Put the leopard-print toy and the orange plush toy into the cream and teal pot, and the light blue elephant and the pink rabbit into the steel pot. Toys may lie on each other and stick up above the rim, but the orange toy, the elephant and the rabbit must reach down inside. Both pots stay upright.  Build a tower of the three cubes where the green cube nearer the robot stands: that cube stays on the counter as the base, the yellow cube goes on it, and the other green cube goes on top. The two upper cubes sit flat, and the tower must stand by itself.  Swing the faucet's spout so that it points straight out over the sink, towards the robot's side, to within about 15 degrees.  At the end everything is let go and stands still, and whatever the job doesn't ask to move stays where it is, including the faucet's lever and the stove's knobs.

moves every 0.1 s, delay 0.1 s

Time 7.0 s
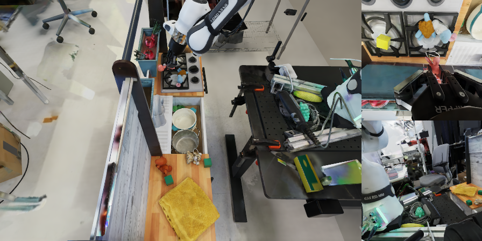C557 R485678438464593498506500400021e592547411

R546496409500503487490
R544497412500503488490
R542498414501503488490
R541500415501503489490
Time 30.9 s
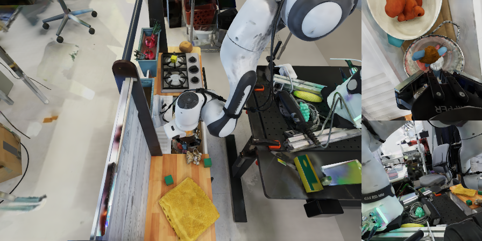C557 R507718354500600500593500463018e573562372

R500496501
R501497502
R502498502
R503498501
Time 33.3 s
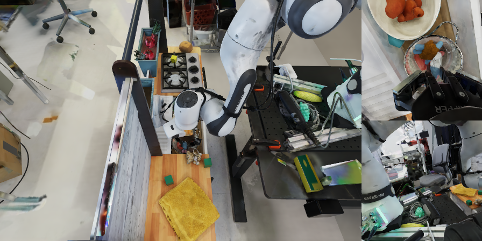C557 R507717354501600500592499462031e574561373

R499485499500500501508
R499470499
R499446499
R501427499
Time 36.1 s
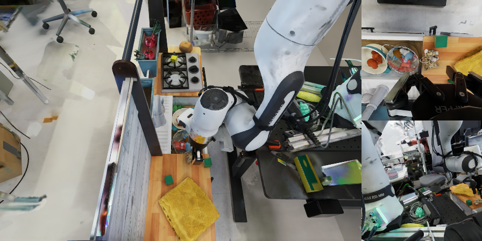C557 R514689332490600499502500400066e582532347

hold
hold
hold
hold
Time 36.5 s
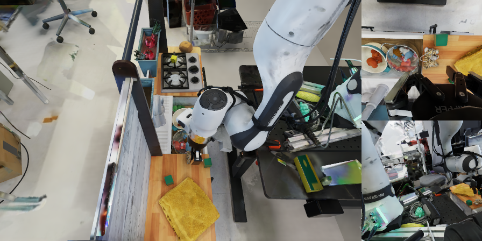C557 R513689332490599499502500400066e581533347

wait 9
R501511500500499499500
R500523500500498500500
R499531499
R495536499
R492531498
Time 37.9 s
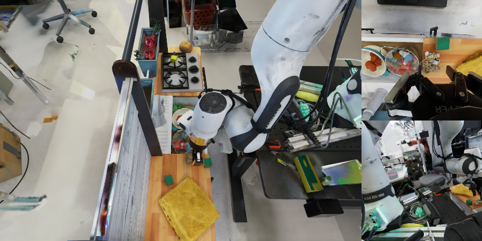C557 R515695332492600500503500400066e580537347

R490525498500498502500
R489515498500498503500
R489508498500498503500
R491504499499498503500
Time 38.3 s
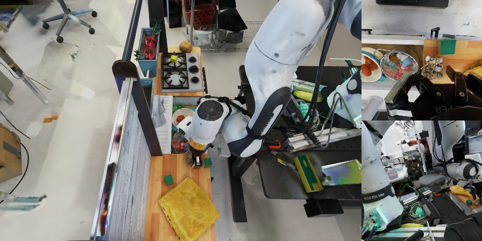C557 R515701332492600500503500400066e578542346

R492502499499498503500
R493501500499498502500
R493501500499498502500
R495501500499498502460
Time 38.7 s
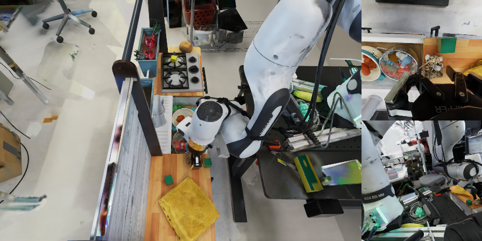C557 R513701332491600500504500400066e578543346

R496501500499499502460
R499501501499500501460
R500500501500500500460
R500499501500500500460
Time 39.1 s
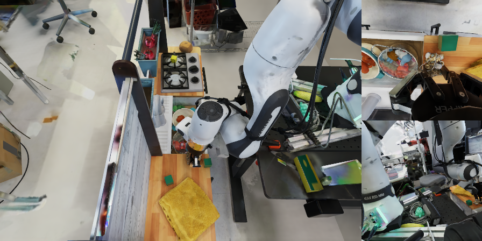C557 R512702332490599500505500400040e578544346

R500498500500500500463
R500498500500500500463
R500497500500500500463
R501483500
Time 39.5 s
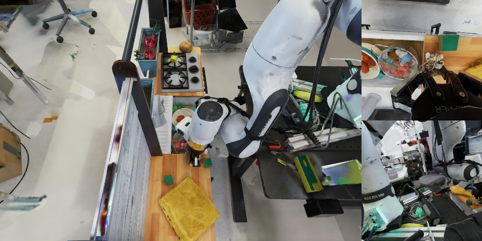C557 R512701332490599500505500400037e578542347

R502469500
R500455519
R501445538
R501456563500501500490
R502471580
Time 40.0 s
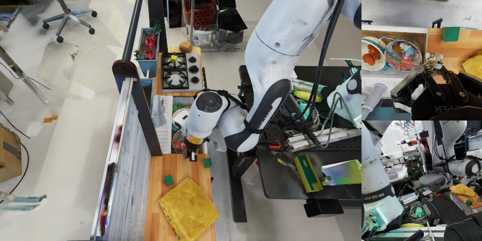C557 R507692340486599500505500400037e579538352

R503486586500500499490
R501496585499499500490
R498501581499499501490
R494504577499498502490
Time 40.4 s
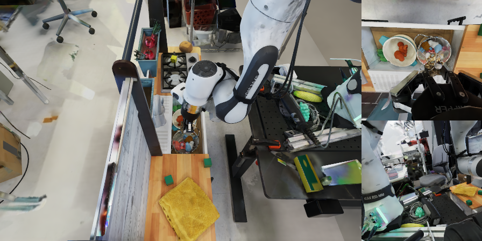C557 R506689369486599500503501400037e579535367

R492520563499498503490
R490535549499498503490
R491551525
R492561507e488559517
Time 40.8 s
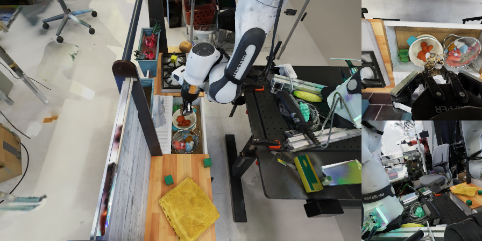C557 R505693388484599501503501400037e579539380

R492557495e489556509
R491550492
R491531494
R491516496
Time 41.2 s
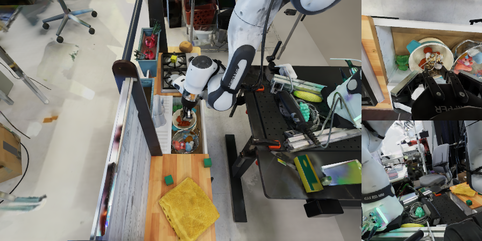C557 R506709389484599500506501400037e577552383

R492505496
R493500496
R495499496
R498500496
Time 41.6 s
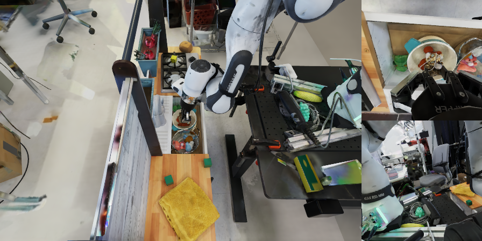C557 R504712389483599500506501400037e576556383

R501501498
R502502499
R502501500
hold
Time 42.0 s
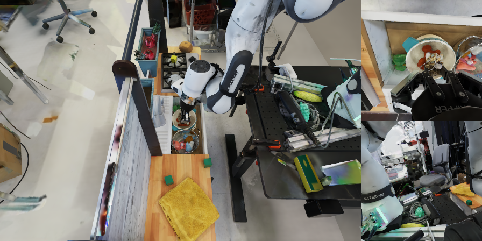C557 R503712388483598499505500400037e576557384

hold
hold
R500499500500500499519
R500499500500500499519
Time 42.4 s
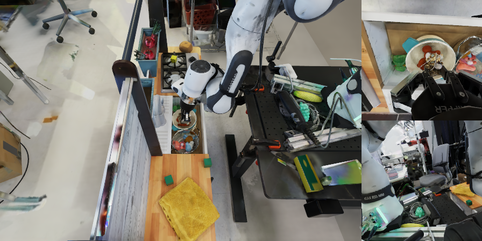C557 R503712388483598499505500400037e576557384

R500499500500500499519
R501499500500500499512
R501484500
R501470500
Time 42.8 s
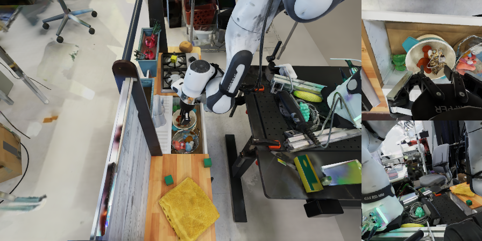C557 R503712388483598499505500400056e576556384

R501446509500501499500
R503426518500502499500
R505431542500505499500
R507443563500508498500
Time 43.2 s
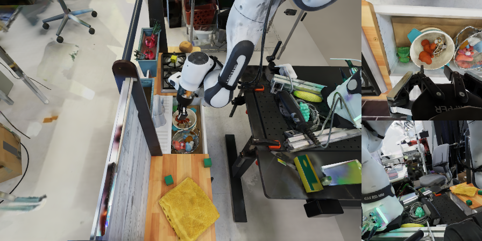C557 R499701391481598500503500400056e578550386

R509462578500509498500
R507477584499509499500
R502486583499509500500
R496489582499509501500
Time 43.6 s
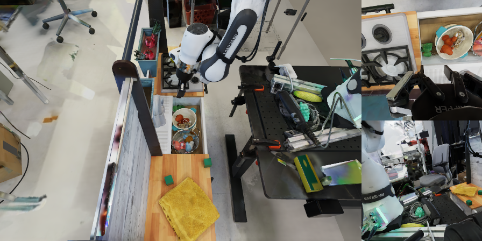C557 R500688419482598503489501401056e585541398

R490491580499509501500
R486494579499509501500
R483497579498510501500
R481498580498510502500
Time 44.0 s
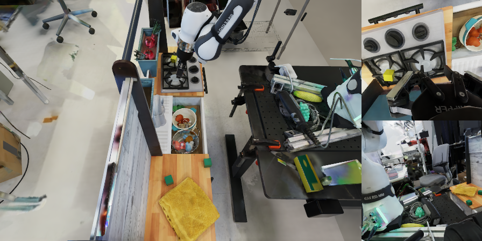C557 R500684442483598505479502402056e589543407

R480500577498509502500
R480500575499509503500
R480502563499507503500
R480503552499506503500
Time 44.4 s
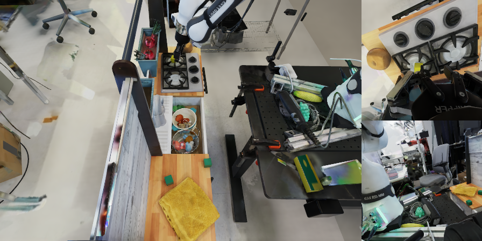C557 R498681468483598508467502406056e592552414

R482505530498502503500
R483506512498500503500
R485507500498498502500
R487506494498498502500
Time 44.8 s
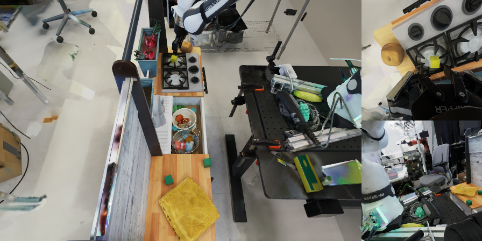C557 R496681480483598509462502408056e593560416

R489504493498497502500
R490502493499497502500
R492502494
R495501495
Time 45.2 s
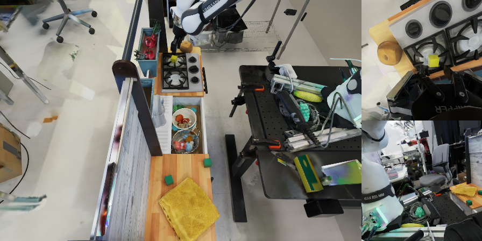C557 R494682479481598507463500407056e592563416

R498501497
hold
R502500502
R502500503
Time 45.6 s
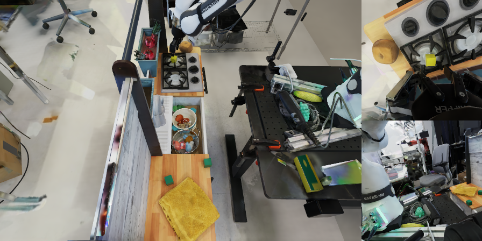C557 R493683477480598507464499407056e592563415

R502499502
hold
hold
hold
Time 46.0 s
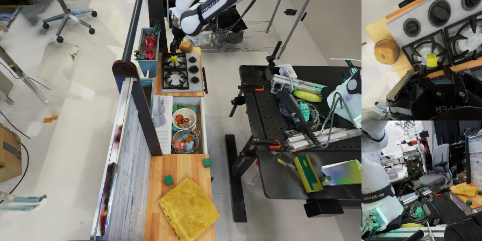C557 R493683478481598507464500407056e592564415

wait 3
R498511500500499500500
R495523500
R493532501500498500500
R492538502
R492534503
R493527504
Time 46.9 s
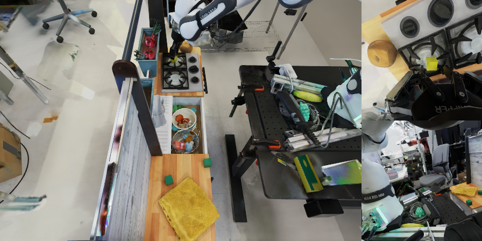C557 R492691477481598507466500406056e591571414

R494517504
R496509504
R497505504
R499503503
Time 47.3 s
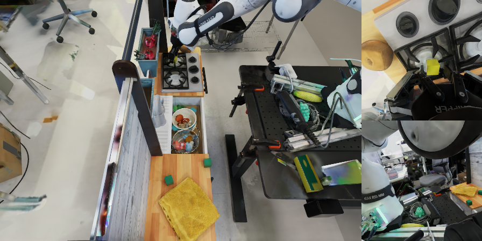C557 R491694478480598508466500406056e591579413

R500503502
R501503501
R501503501499499499460
R500502500499499500460
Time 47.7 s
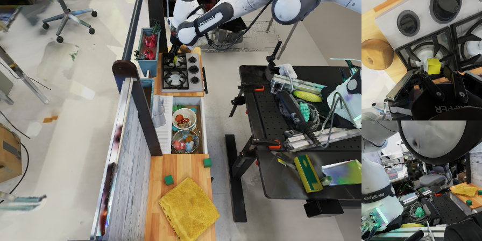C557 R491694478481598507466500406052e591581413

R500501500499500500460
R499500499499500501460
R499499499499500500467
R500498498500500500471
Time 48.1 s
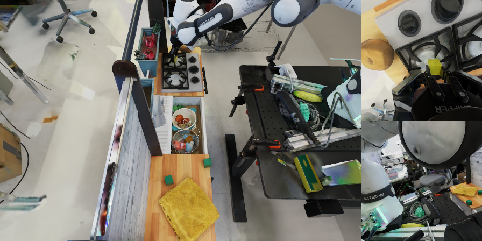C557 R491695478481598507467500406030e592582412

R502483496500500500471
R504468494500501500471
R510463473500505500490
R513467469499506500490
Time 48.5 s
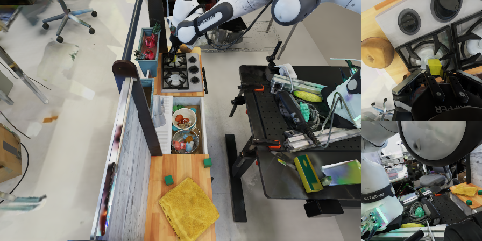C557 R490692479480598507467500406030e591579412

R523469445499512498490
R533477426499516498490
R541483412500520497490
R549487403500523497490
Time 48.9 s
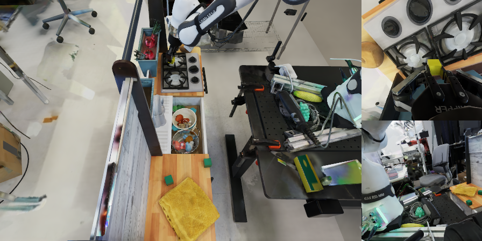C557 R488687465479597508459498409030e588562410

R555488402500524496490
R556485405500525497490
R555482409501525498490
R552480412501526499490
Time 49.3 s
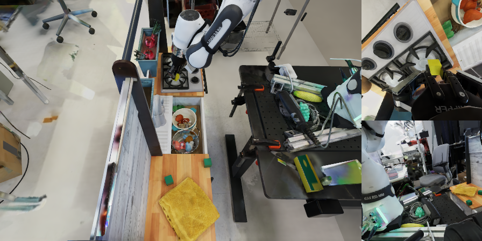C557 R495688435483598511442499418030e582547395

R551480413501526500490
R549481414501526500490
R547482415501525500490
R545482417502525501490
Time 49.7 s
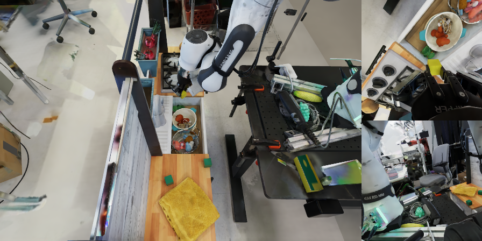C557 R504688406487598514426500433030e579537373

R543483418502525501490
R542483420502526501490
R541484421501526501490
R541484422501526501490
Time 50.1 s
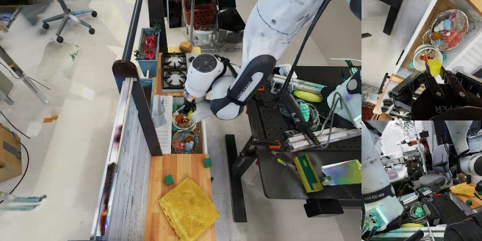C557 R511687377491598517414500450030e581533349

R541485423501526500490
R540485424501526500490
R538485425501526500490
R535487432501525500490
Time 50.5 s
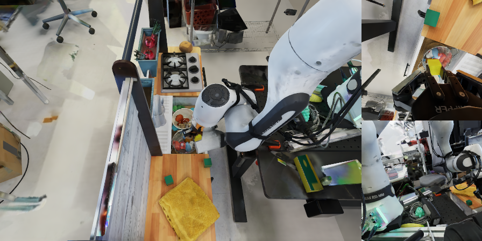C557 R519687348494598519405500469030e589532328

R532489439501523500490
R523497463501518500490
R514506484501514500490
R506506505501510500490
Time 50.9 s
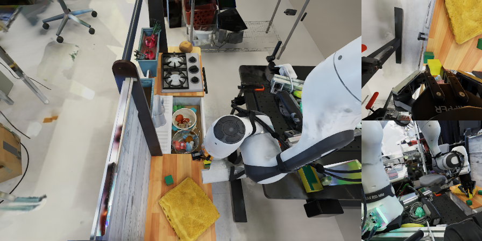C557 R528687324498598519401500485030e598532315

R502505515501508500490
R501502516501507500490
R501498514501506501490
R501497512501506501490
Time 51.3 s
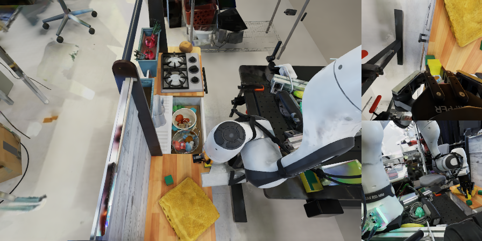C557 R528689325498598520401501488030e598534313

R502496512501505501490
R502496511500504500490
R504497509
R505497505
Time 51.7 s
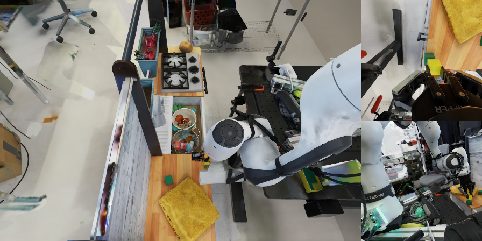C557 R527689328498598520400500492030e598534314

R505497502
R504496498
R503496497
R502496496
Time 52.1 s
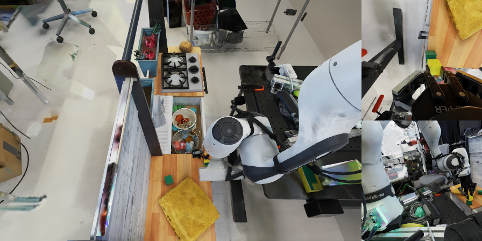C557 R528689329499598521400501493030e597534314

R501497496
R501498498
hold
hold
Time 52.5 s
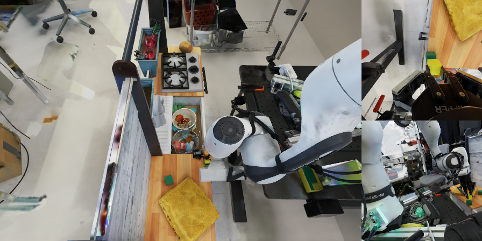C557 R529688328499598520400501493030e598533315

hold
hold
hold
hold
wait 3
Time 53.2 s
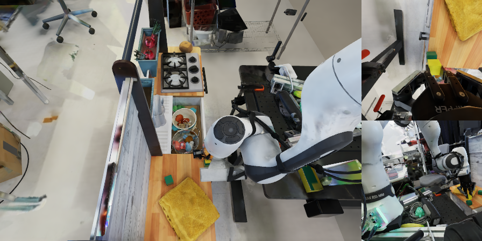C557 R529688328499598520400501492030e598532315

hold
R498504499
R498507498
R498509498
R498512498
R497513500
R496513500
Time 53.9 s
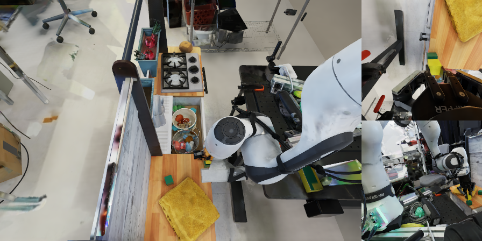C557 R530689327499598520400501492030e597533315

R495512500
R495510500
R494509499
R494508499
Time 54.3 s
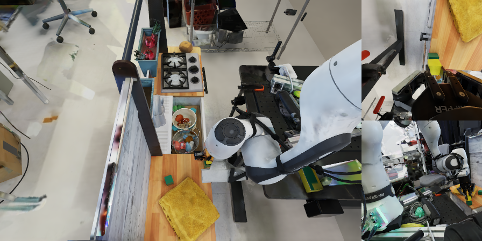C557 R530690328500598520400501492030e597534315

R494508499
R495507499
R496506500
R498504500
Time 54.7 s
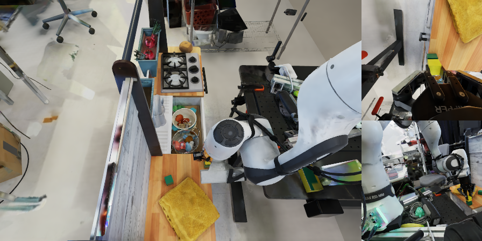C557 R529691328499598520400501492030e596535315

hold
hold
R500498499
R501498499
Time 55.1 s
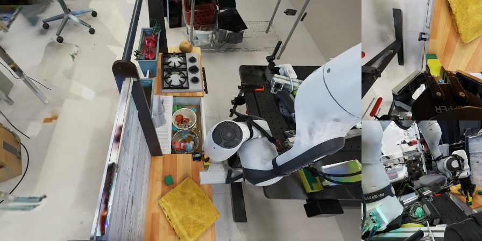C557 R528693328499598520400500492030e596536314

R501498499
R501498500
R501498500
R501498500
R501498500
R501498500
R501498500
R501498500
R502498500
R502498500
R502498500
R502498500
R502498500
R502499500
R502499500
R502500500
hold
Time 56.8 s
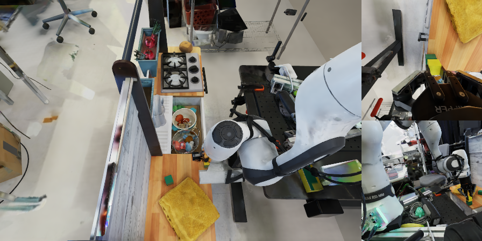C557 R528692328499598520400500492030e596536314

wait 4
R500499500501500500521
R500499500501500500521
R500499500501500500521
R500498501501500500513
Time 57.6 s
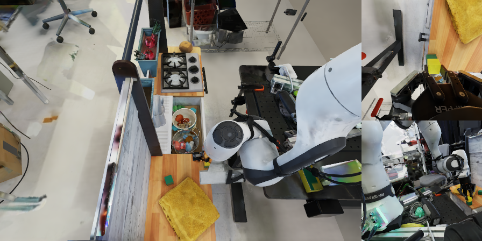C557 R529692327499598520400500492041e596536314

R500498502
R499498503
R500486502
R500475501
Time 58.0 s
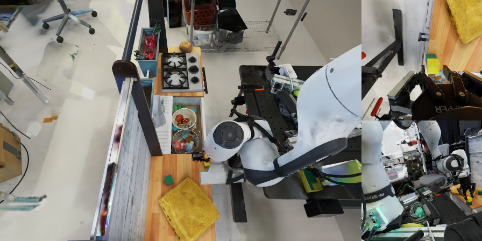C557 R528692327498598520400500492051e597535314

R488463492502497500500
R476455483504494500500
R459471472507490500500
R445492465509487501500
